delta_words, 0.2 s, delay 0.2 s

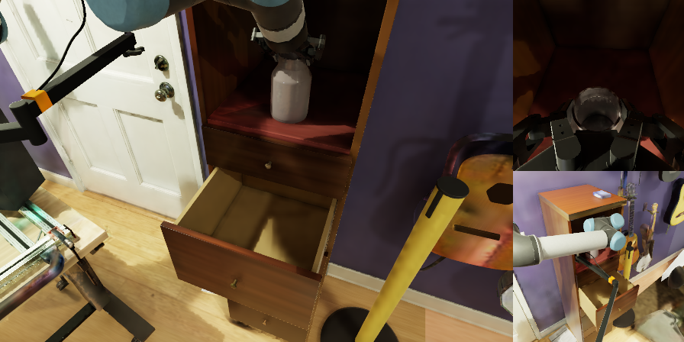R 74 258 642, 22 67 71, 95 0 -31, 57. Camera 418, -1 67 74, 100 1 0

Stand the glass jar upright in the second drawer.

R left 10 up 14 near 38 cw 2 close 40
